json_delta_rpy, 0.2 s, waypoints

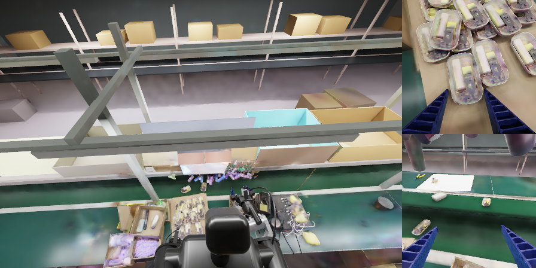R 441 -214 236, 95 16 -26, 17 -99 1, 103. L 190 229 16, 65 -13 -75, -19 -98 0, 60. Camera -73 49 1337, 70 -1 -71, -4 -100 -3

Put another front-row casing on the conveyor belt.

{"left": {"rotation": {"roll": 0.1, "pitch": 0.1, "yaw": 0.2}, "grip": 0.32}}
